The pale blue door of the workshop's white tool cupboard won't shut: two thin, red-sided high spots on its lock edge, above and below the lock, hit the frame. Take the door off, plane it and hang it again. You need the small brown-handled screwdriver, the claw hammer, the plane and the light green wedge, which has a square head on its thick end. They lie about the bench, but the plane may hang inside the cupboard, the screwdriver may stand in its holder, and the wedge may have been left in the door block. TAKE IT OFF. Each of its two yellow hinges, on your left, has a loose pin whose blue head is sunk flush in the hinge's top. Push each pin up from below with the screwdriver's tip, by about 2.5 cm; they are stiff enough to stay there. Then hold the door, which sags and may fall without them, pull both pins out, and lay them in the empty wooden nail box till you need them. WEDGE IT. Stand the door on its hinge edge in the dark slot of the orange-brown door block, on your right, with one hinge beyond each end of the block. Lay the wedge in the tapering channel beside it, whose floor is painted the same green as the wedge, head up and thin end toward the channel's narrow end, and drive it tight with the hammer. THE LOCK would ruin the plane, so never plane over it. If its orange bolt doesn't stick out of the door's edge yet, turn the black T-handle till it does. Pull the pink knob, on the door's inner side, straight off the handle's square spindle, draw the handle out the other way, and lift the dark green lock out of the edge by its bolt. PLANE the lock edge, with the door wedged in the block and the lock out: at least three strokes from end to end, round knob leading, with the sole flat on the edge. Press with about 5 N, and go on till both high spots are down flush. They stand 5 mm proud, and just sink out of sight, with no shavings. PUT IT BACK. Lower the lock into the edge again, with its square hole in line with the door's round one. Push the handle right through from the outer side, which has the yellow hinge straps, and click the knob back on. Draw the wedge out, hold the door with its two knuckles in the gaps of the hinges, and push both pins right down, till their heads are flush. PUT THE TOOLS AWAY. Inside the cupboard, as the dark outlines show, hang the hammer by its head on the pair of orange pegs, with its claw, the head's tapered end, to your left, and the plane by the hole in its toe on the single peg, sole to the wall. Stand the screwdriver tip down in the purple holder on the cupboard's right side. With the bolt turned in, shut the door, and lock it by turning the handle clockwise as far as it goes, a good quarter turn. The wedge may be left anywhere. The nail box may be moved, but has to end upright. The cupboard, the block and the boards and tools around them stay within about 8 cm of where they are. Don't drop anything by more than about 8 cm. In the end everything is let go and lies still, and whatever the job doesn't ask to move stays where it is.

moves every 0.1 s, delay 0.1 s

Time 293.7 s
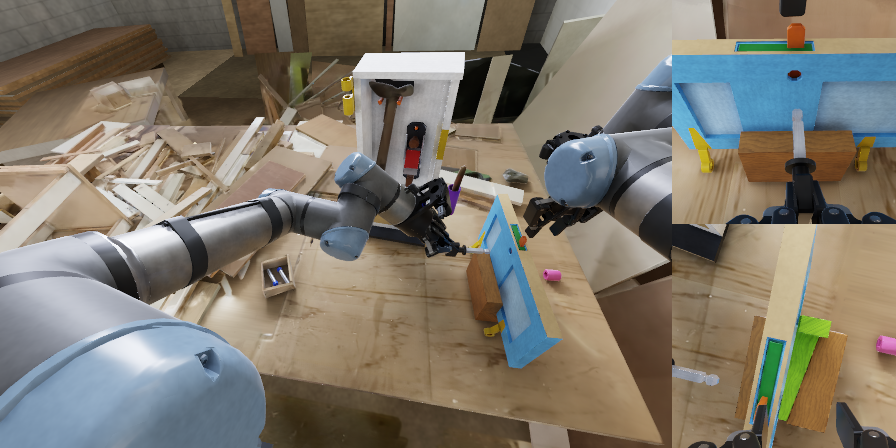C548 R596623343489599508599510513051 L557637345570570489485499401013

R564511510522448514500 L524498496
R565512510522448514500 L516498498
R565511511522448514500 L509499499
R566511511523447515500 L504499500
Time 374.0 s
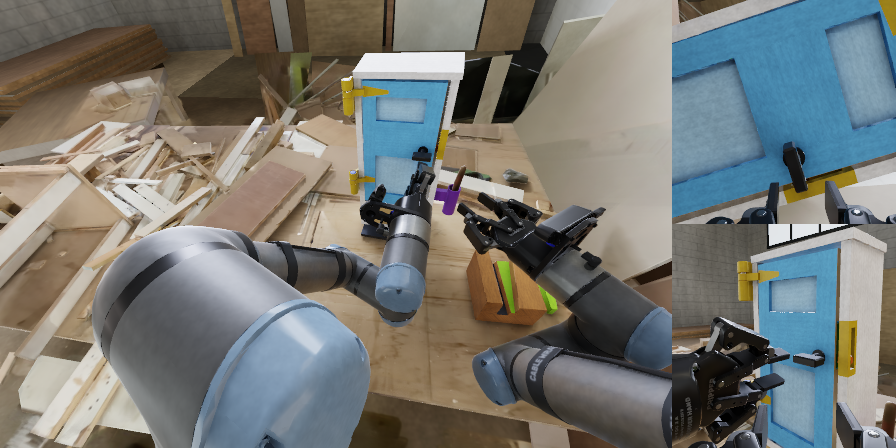C548 R556602351454499589589499546051 L537602378529500596528404491035

L497500491
L499500495
L499500497
L500499499
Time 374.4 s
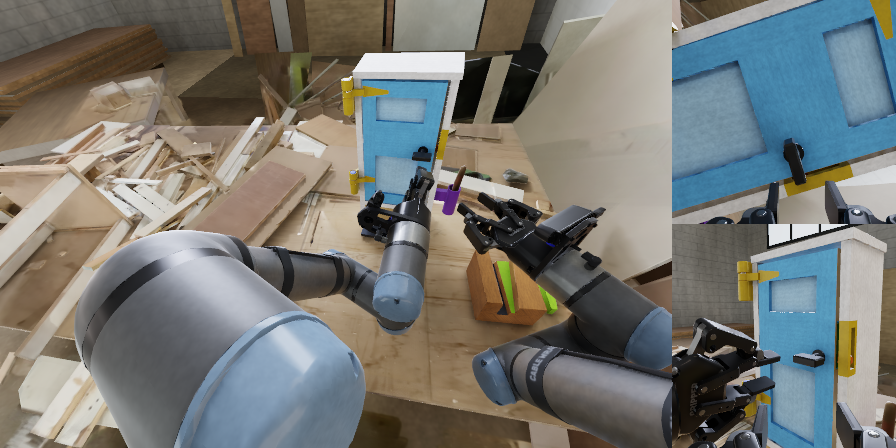C548 R556602351454499589589499546051 L536602375529500596528404491035

hold
hold
hold
hold
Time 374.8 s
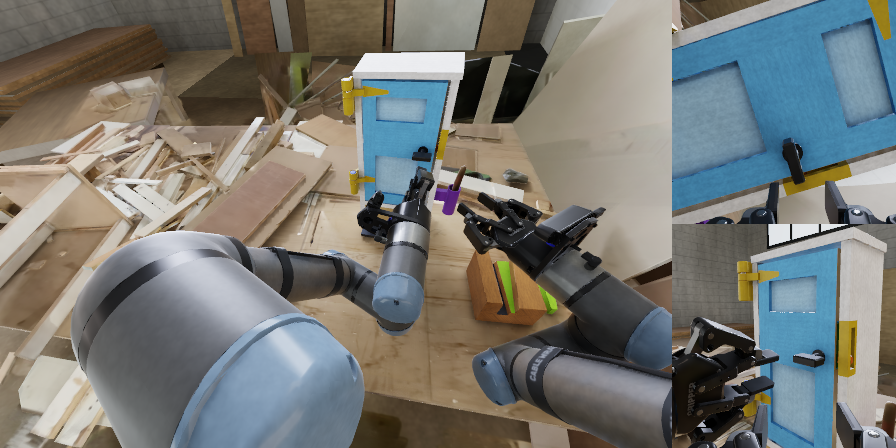C548 R556602351454499589589499546051 L536602375529500596528404491035

hold
hold
hold
hold
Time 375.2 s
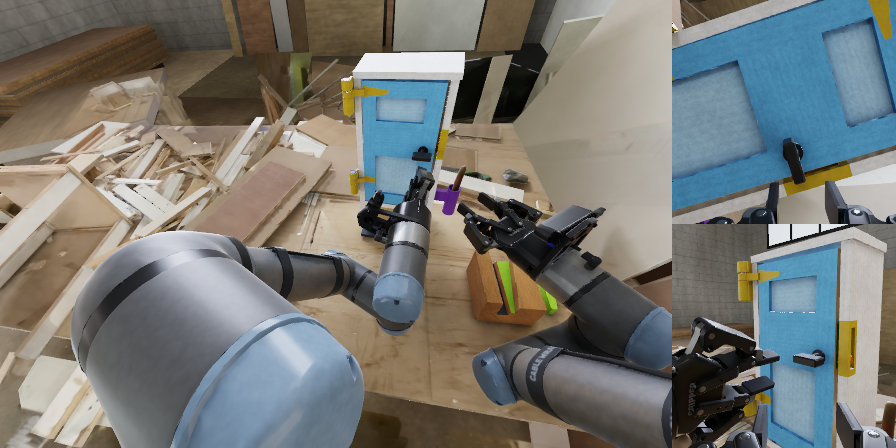C548 R556602351454499589589499546051 L536602375529500596528404491035

hold
hold
hold
hold
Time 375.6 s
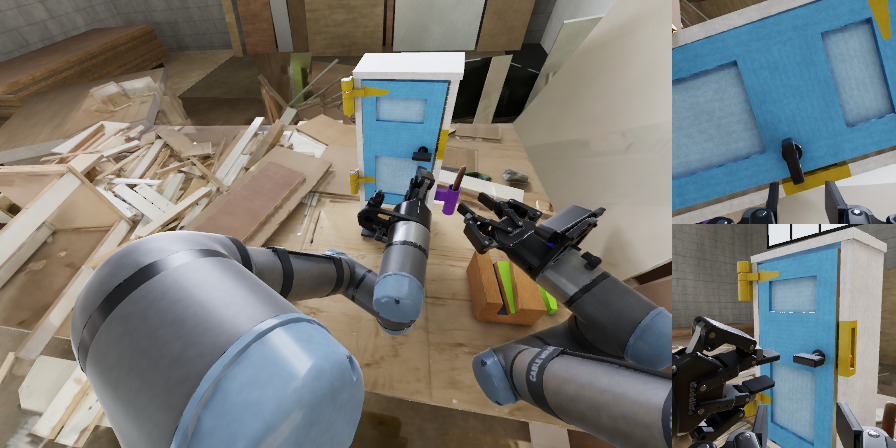C548 R556602351454499589589499546051 L536602375529500596528404491035

hold
hold
hold
hold
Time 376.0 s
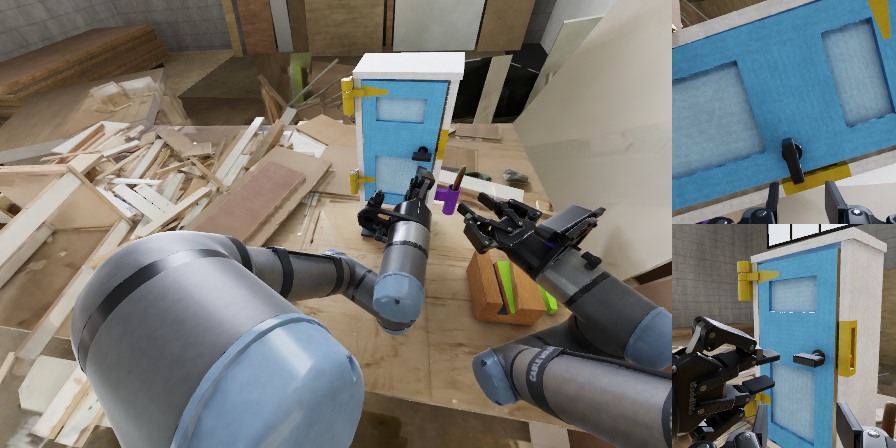C548 R556602351454499589589499546051 L536602375529500596528404491035

done
